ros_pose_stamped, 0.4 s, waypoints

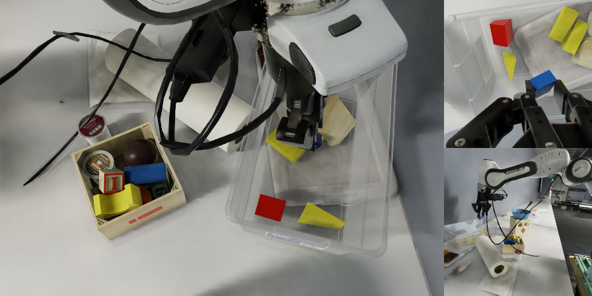R 782 -7 186, 22 -9 -97, 44 90 1, 29. Camera 659 -220 570, 4 46 -89, 100 -8 0
pose: {position: {x: 0.7820, y: -0.0073, z: 0.1865}, orientation: {x: 0.225, y: 0.967, z: -0.021, w: 0.119}}
gripper: {position: 0.0287}

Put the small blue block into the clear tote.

pose: {position: {x: 0.8372, y: -0.0212, z: 0.1433}, orientation: {x: 0.200, y: 0.974, z: 0.010, w: 0.107}}
gripper: {position: 0.0004}
